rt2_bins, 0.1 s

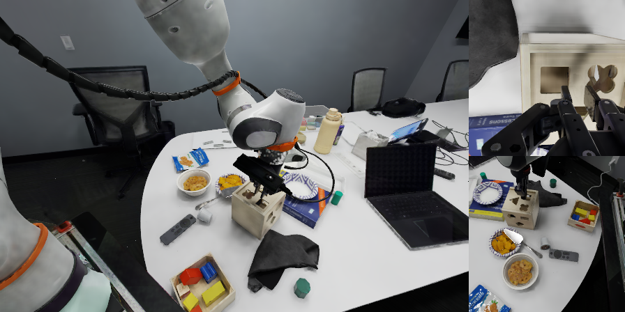R 498 -170 166, 1 12 -99, 10 99 12, 21. Camera 78 -348 644, 67 45 -59, 58 -82 2

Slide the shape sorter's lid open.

0 127 127 124 128 128 128 192
